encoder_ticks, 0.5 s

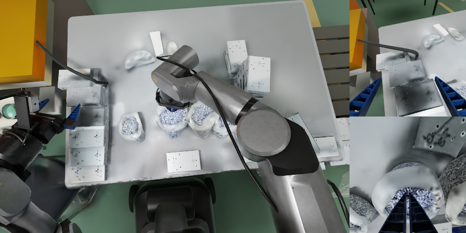R joints -88 -19 91 -43 75 -73 146, 418 -34 65, -15 4 -99, -26 -97 0, 4. L joints -7 19 29 -125 -135 -81 -68, 439 324 206, 78 -19 -59, -25 -97 -2, 101. Camera 267 -23 754, 18 -3 -98, -9 -100 1
1044,1826,3087,1564,2906,1216,3704,4,1971,2261,2377,623,508,1125,1271,101

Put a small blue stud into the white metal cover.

980,1750,3125,1387,2906,1241,3733,0,1971,2261,2377,623,508,1125,1271,101
